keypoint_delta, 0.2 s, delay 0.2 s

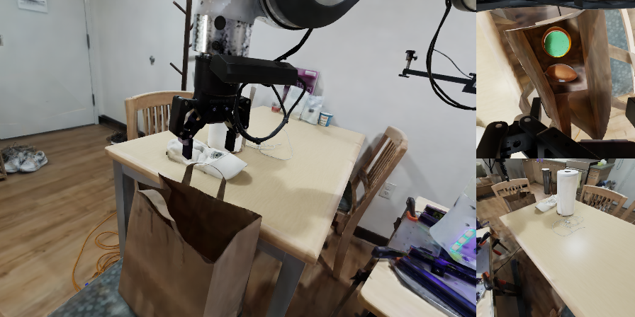R -23 188 410, 1 100 0, -77 1 -64, 87. Camera 390, 7 42 91, 99 -16 0

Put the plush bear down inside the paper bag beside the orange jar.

done
